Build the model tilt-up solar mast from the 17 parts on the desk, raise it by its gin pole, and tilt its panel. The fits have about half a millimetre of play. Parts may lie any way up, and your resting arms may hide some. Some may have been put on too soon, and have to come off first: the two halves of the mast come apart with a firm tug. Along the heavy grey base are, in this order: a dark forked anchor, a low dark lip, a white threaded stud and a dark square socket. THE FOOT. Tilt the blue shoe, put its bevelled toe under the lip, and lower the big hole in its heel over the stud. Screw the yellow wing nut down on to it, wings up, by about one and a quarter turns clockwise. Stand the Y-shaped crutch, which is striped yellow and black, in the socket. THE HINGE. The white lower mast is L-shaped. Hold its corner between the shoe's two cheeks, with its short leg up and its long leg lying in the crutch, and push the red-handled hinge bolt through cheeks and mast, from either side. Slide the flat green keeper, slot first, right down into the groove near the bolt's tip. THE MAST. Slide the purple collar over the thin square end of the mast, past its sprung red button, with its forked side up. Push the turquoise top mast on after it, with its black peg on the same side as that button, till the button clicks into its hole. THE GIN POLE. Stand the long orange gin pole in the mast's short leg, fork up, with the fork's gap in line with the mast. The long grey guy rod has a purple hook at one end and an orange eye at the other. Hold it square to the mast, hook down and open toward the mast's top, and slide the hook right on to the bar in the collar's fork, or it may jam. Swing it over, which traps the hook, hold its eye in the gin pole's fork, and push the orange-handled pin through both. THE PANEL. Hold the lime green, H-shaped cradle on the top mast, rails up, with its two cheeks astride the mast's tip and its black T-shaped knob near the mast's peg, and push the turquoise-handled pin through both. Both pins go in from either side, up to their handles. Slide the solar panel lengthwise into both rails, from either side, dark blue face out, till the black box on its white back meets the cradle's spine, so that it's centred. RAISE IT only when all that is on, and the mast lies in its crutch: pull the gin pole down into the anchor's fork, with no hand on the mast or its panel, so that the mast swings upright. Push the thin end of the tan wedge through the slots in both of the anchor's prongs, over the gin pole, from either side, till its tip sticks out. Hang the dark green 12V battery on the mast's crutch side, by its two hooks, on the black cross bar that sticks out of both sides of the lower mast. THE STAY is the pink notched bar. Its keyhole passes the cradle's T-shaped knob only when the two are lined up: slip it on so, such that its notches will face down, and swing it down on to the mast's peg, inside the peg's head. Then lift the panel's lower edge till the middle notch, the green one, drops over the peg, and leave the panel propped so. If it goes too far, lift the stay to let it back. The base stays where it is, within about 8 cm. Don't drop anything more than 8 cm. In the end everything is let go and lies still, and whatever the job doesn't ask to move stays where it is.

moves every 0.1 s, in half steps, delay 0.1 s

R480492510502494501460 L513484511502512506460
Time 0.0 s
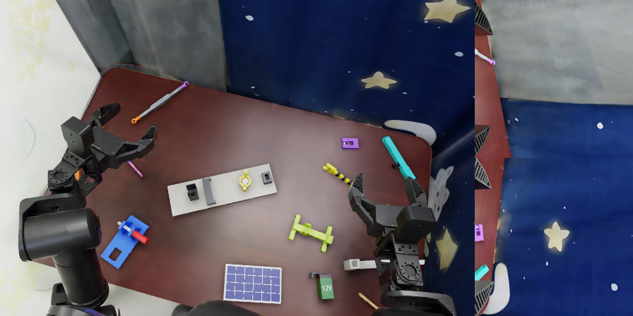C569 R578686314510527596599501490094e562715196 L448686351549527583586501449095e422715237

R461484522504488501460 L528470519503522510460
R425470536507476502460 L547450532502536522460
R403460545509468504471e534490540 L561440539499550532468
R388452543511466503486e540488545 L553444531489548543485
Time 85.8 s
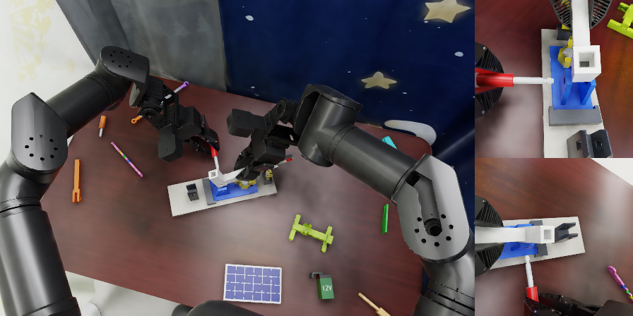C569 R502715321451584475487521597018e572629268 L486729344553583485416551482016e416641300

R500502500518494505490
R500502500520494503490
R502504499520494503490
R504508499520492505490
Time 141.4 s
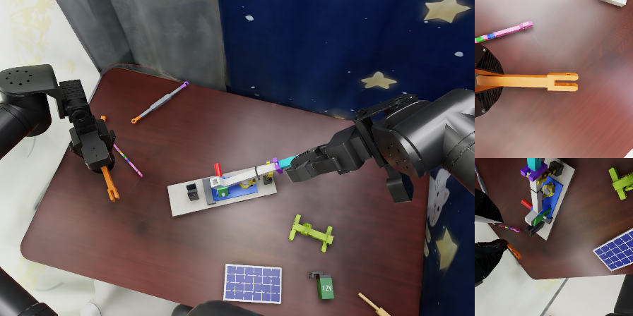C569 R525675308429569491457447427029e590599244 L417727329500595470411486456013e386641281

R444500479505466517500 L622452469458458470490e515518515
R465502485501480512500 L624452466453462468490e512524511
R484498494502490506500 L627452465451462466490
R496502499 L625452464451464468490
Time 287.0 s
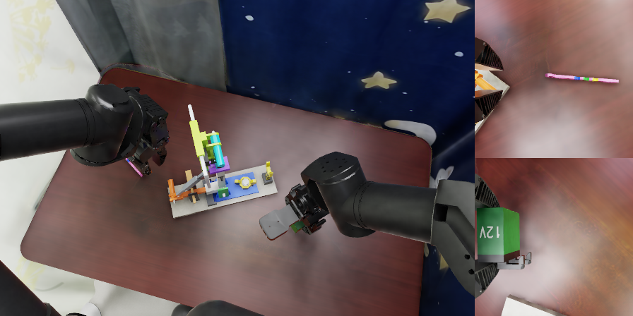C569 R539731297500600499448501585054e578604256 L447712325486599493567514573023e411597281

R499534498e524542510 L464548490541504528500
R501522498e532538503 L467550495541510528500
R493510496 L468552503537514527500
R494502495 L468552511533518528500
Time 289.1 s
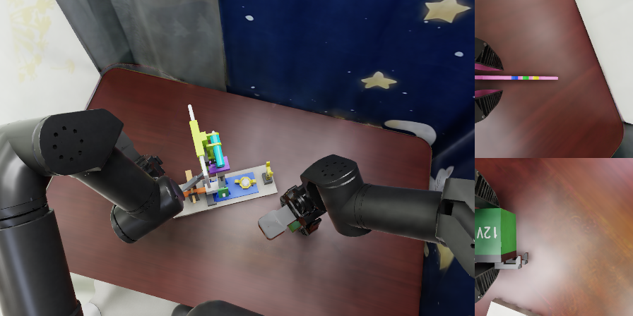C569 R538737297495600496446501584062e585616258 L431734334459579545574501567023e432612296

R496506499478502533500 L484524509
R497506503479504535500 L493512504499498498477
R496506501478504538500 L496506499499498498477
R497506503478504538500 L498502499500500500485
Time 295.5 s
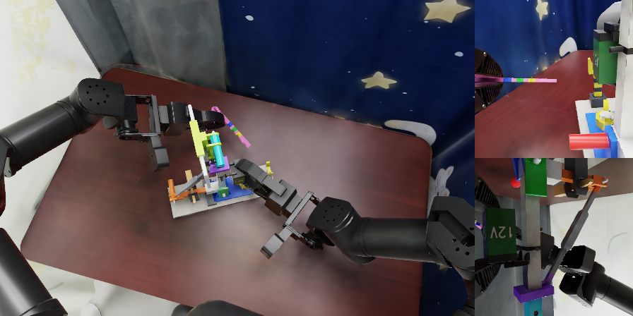C569 R500706323422499562502400501054e592638258 L493710355588543518456590501005e396642290

R489500497
R489500497
R489500497
R489500497
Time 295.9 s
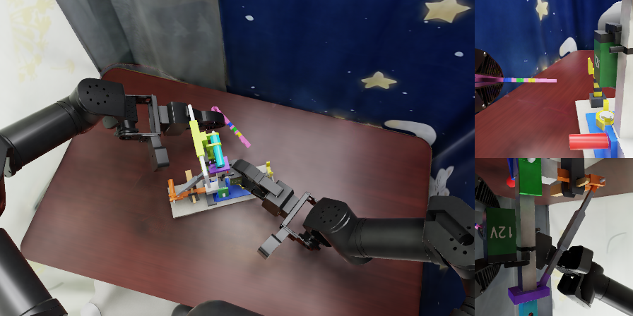C569 R498706322422499562502400501054e591639259 L493710355588543518456590501005e396642290

R487500498
R491500498
hold
hold
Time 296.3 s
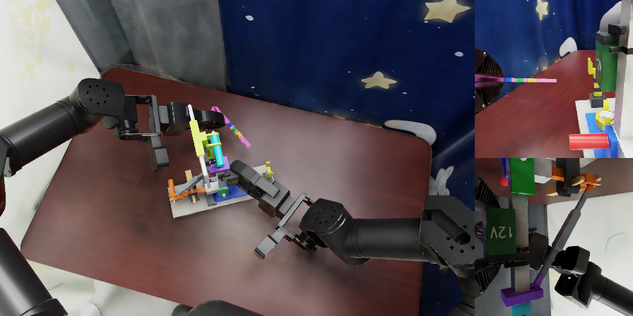C569 R496706322422499562502400501054e591639260 L493710355588543518456590501005e396642290

hold
R500504500
R500510500500502500490
R500514500
R500512500
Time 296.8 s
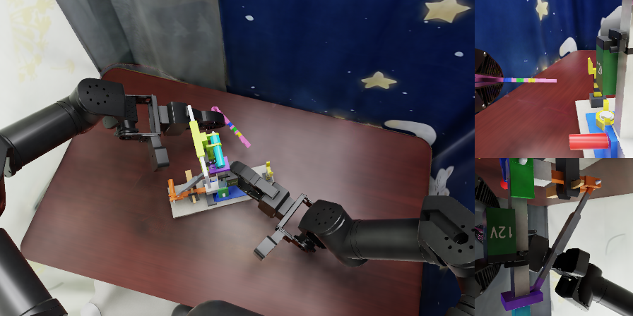C569 R496708322422499563502400502054e590640260 L493710355588543518456590501005e396642290

R501506502
hold
hold
hold
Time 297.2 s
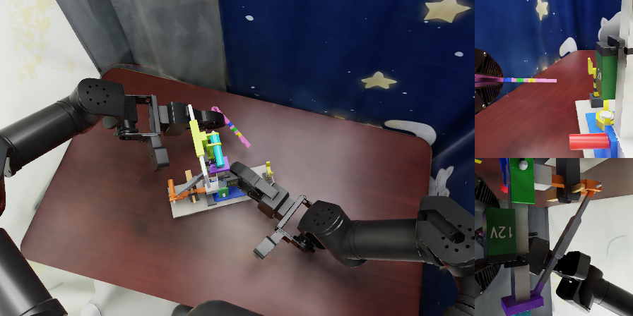C569 R496709322422499563502400502054e590641260 L493710355588543518456590501005e396642290

hold
R500500500500502500514
R500502500500502500514
R499502498500500500512
R500500500500500500506
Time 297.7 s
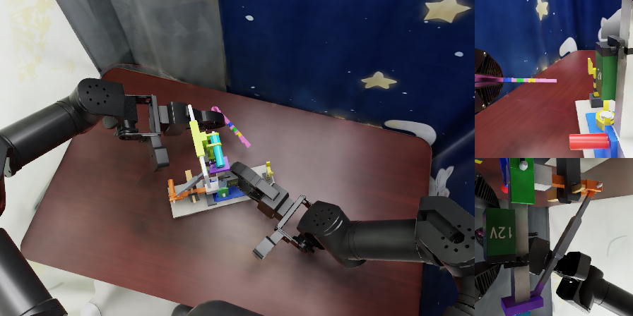C569 R496709322423499563502400501063e590641260 L493710355588543518456590501005e396642290

hold
hold
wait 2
R518500484 L507490488499502488496
R535500471 L514478477498504478496
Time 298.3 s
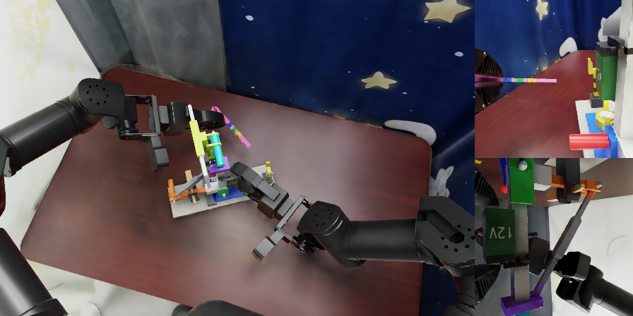C569 R496709321422499563502400501067e591642260 L493709355589541518458591502005e396642290

R539514468492496507500 L528466452496508470496
R528522469485492515500 L543448431493512462496
R522532475475488520460 L547442424495512460496
R514538477465484523460 L545444427495510460497
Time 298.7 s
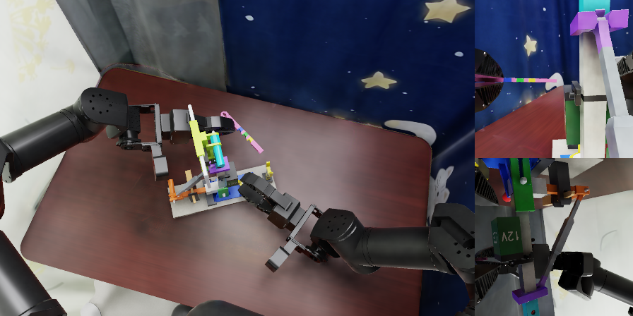C569 R502711315419498559510401510063e595642257 L500699345598518511482598502005e395644289

R518534482458482520463 L531464449496508470497
R521530479453482518481 L516482470496506478497
R527518480450482514492 L507494488497502490497e502518499
R528510475443482512500 L503504495e497514497
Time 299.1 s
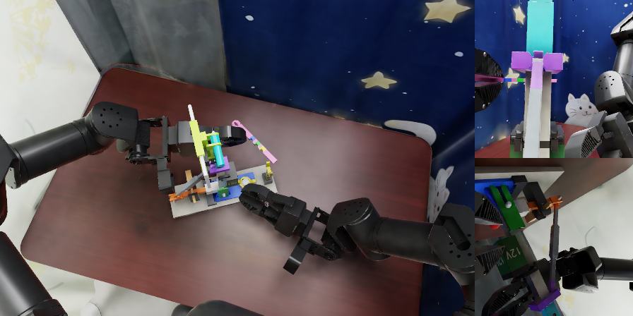C569 R504717309411503546521413544023e595646256 L506691336600498506502600500005e394647288

R533500478439486505500
R533494476438486501500 L499506496
R532484480444490500500 L497506497
R527486480447492497500 L498504499
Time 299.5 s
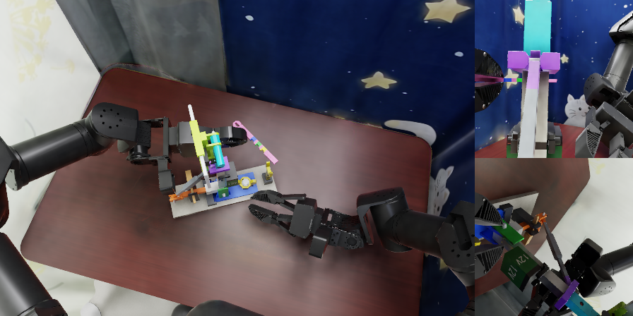C569 R510716304407517532517443580022e596643256 L506691336600498506502600500005e394649288

R523484479448494494500 L499504498
R523484479450496494500
R521480479450498494500e517442479
R519480480450500492500e526442467
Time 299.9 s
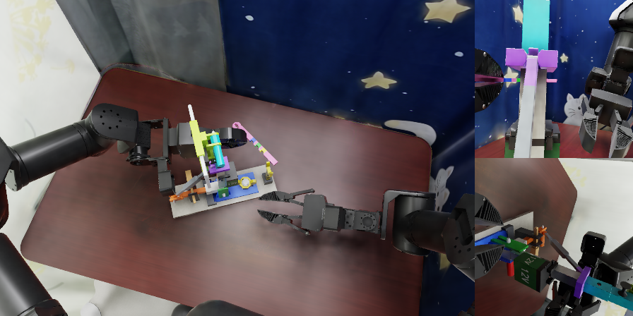C569 R515713300407531519512478597022e594631256 L506692335600498506502600499005e394649288

R517468487450504494500
R515468487448506494500
R517470487443508491500e507436467
R517468487439510491500e506438465
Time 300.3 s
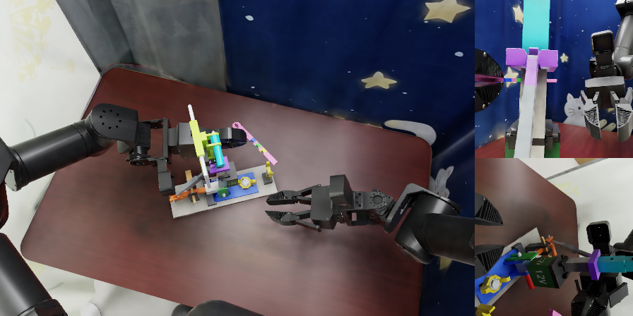C569 R519709297409541508516517597022e596618251 L506692335600498506502600499005e394649288

R513458496440514493500
R512460499439516491500
R511464501439518491500e475456493
R512466507441520492500e479470498
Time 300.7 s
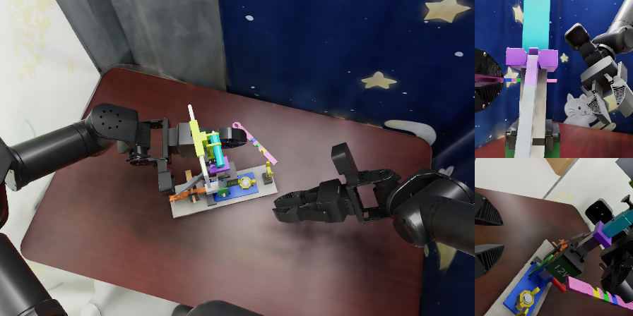C569 R522703296413548496529559575022e593606247 L506692336600498506502600499005e394649288

R511464516443526496500
R512468519443528496500
R513470530444530500500
R514474540445536503500e493524521
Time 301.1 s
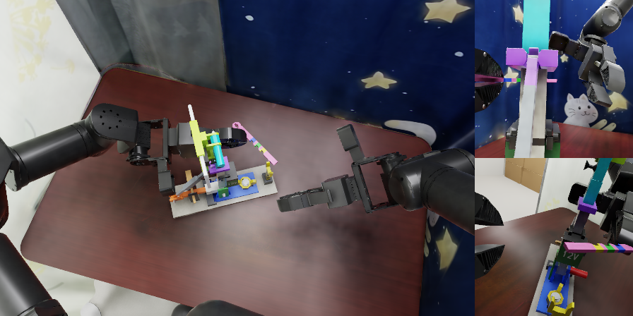C569 R524696298412547491541584535022e586603250 L506692336600498506502600499005e394649288

R514480556451540518500e523558522
R512478576460542534500
R514492583480530545500
R514502585501518554500
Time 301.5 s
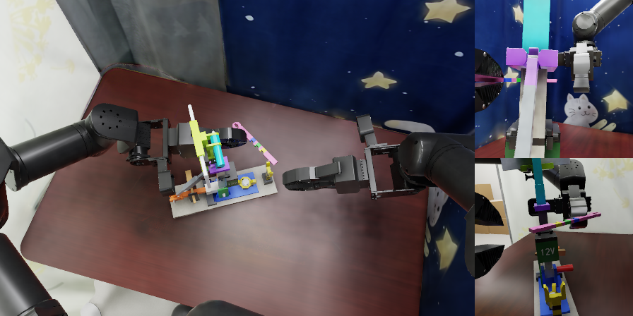C569 R527690311404528503528596494022e587613255 L506692336600498506502600499005e394649288

R511510561508508541500e510612526
R509512537509502524500e501584516
R504498522506502513500
R502502508
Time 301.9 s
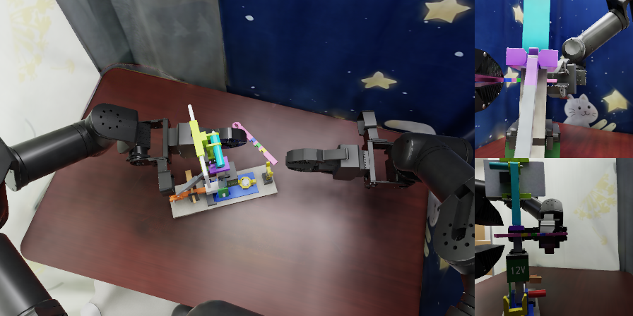C569 R529691322400503508502600497022e588632261 L506692336600498506502600499005e394649288

hold
hold
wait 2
R480500502500498500500
R459502502
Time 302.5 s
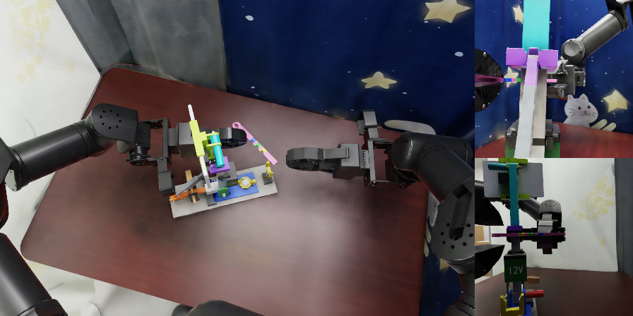C569 R528691322400502508502600498022e587633261 L506692336600498506502600499005e394649288

R446500501502498501500
R446500501
R459498502
R473498500e504510499
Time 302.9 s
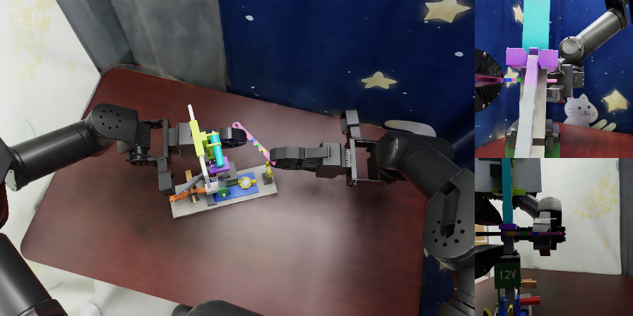C569 R518691323400502508502600498022e585633263 L506692336600498506502600499005e394649288

R488498501500498500478e508510498
R498498501499500502478
R502500501500500500486
hold
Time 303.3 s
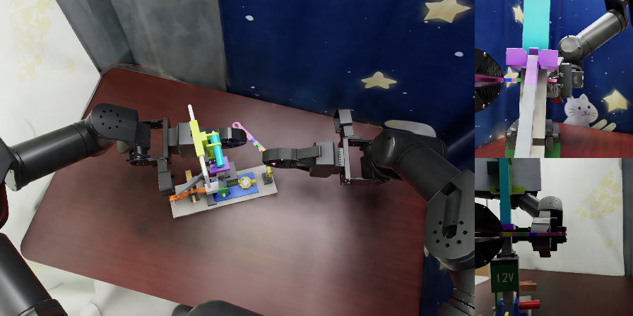C569 R516691323400502507502600498005e585634263 L506692336600498506502600499005e394649288

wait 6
L500500500500500500514
L500500500500500500514
L500500500500500500511
L500500500500500500505
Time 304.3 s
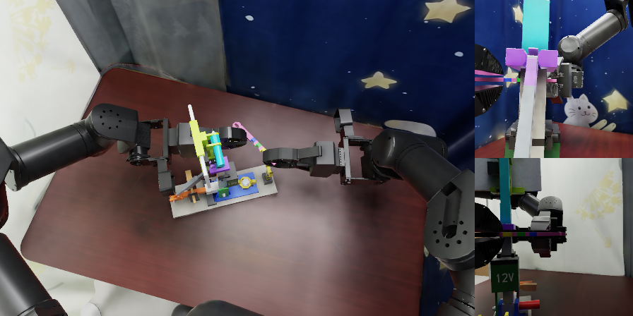C569 R516691323400502507502600498005e585634263 L506692335600498506502600499014e394649288

hold
hold
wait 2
R512500499 L479500500
R525500499502500499496 L458500500
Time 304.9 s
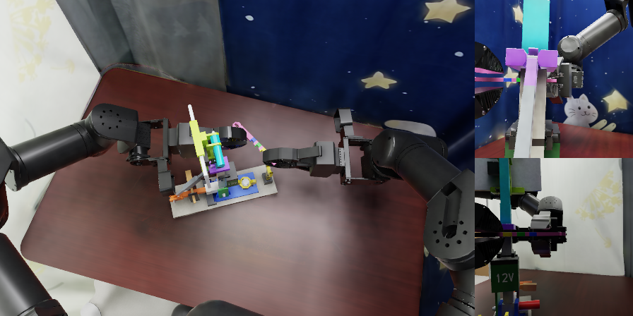C569 R516691323400502506502600498005e585634263 L506692335600498506502600499016e393649287

R538502502516496489496 L433492499492494488518
R545504504530492481496 L422482496485486477518
R556494507545484475496 L424480491474480468514
R564496504553478468496 L433468486470478461506
